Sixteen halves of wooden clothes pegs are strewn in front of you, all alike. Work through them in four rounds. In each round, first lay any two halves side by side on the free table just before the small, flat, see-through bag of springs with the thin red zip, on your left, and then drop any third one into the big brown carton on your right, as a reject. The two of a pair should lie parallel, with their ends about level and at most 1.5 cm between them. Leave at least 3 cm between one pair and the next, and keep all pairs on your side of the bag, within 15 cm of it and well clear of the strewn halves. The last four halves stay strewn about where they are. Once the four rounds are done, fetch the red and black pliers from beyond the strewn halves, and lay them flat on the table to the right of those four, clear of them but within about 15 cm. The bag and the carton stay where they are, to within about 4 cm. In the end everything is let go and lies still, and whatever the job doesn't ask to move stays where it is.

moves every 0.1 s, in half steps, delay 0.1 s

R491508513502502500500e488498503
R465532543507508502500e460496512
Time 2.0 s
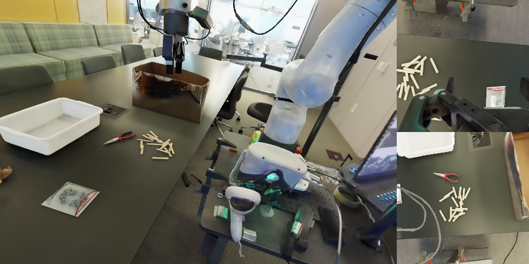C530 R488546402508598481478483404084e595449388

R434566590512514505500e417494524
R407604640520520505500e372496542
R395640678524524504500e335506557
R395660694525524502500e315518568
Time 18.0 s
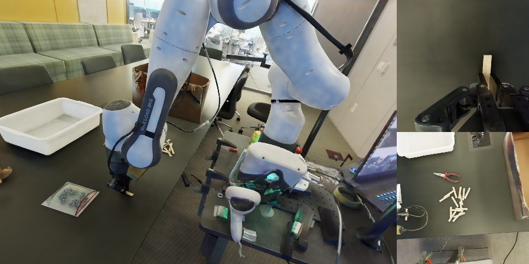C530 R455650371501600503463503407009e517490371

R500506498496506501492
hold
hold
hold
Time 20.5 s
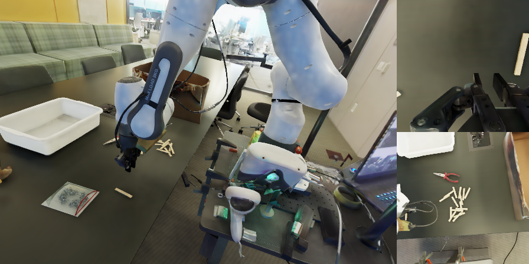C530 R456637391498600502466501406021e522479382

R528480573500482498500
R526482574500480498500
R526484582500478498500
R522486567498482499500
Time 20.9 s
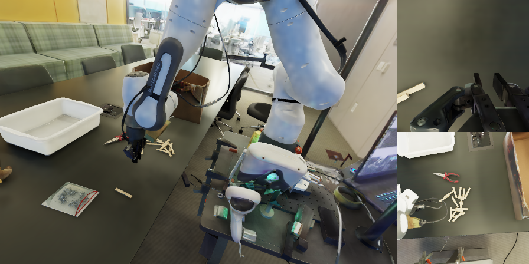C530 R459636403499600502473502404021e522478389

R523486570498480500500
R522486573498478500500
R524486583498476500500
R520488565500480500500
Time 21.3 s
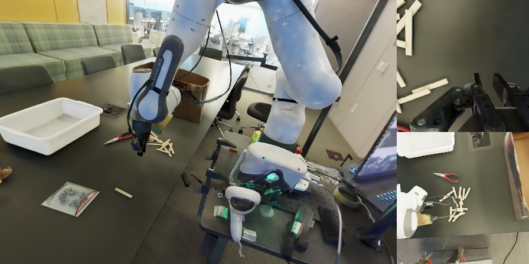C530 R461636415500600501481501402021e523478396

R519488569500480500500
R518490572500478500500
R518492580499476502500
R512492567499480502500
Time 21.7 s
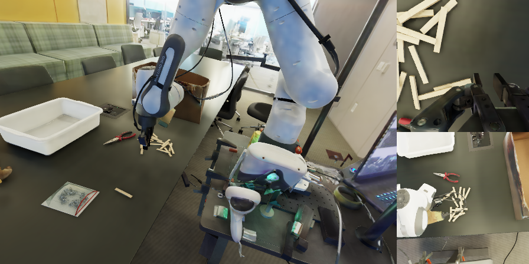C530 R464636426500600501489501401021e524477403

R510494574500480502500
R508498576500478502500
R507502581500476502500
R505504563500480500500
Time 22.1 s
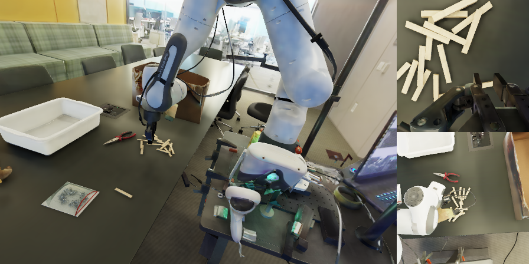C530 R466636438499600501498501400021e526478410

R506510558500482500500
R504516550500482500500
R503520545500482498500
R501518537500484498500
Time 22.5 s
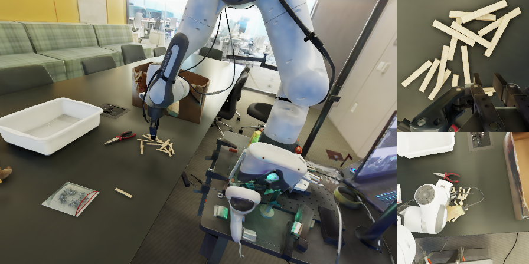C530 R467636447499600501505501400021e527478415

R499522529500486498500
R499524521498486499500
R498524517498486499500
R498522515500488500500
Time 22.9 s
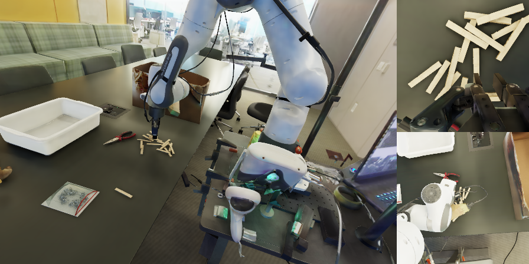C530 R468638451499600501510501400021e527481418

R497522513500490500500
R496522509500492500500
R495520505500494500500
R495520505500494500500
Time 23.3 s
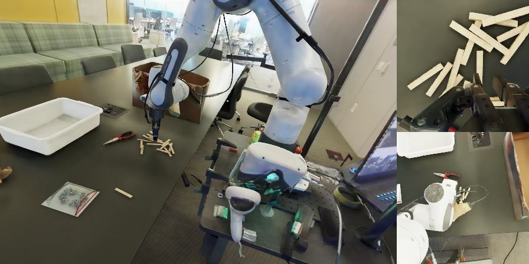C530 R468640452499600500512501401021e526482420

R495518505
R495514505
R496512507
R496508507
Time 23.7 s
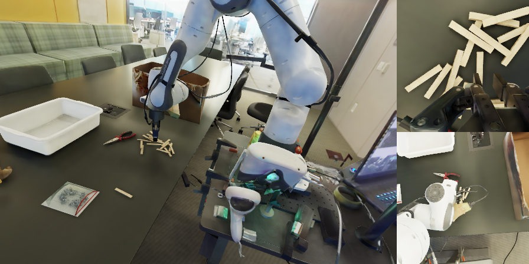C530 R468642452500600500513500401021e525484420

R496506507
R495506505
R495506505
R495506505
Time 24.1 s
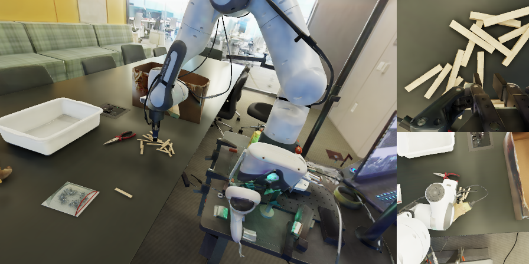C530 R468642452500600500514500401021e525484421

R497506505
R499504502
hold
hold
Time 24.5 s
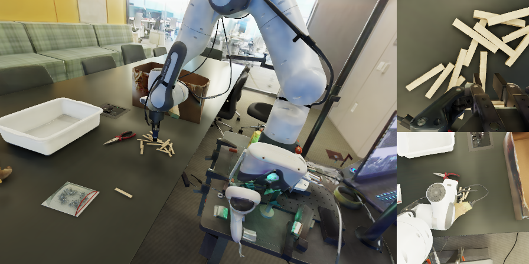C530 R468643453499600500515501401021e525485422

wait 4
R500508500
R500518500
R500520500
R498524500
R498526500
